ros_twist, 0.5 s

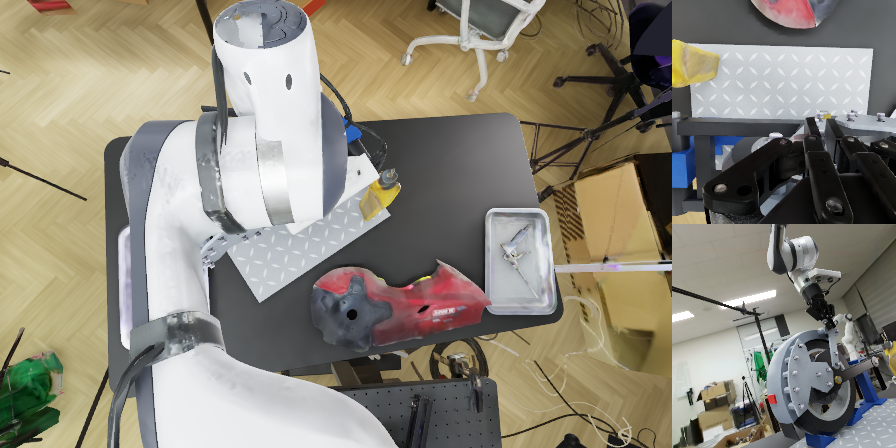R 602 115 355, -15 -8 -98, -45 89 -1, 12. Camera 461 135 904, 15 -15 -98, -13 -98 13

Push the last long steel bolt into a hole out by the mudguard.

twist: {linear: {x: 0.007, y: 0.003, z: -0.001}, angular: {x: 0.02, y: -0.04, z: 0.00}}
gripper: {position: 0.000}
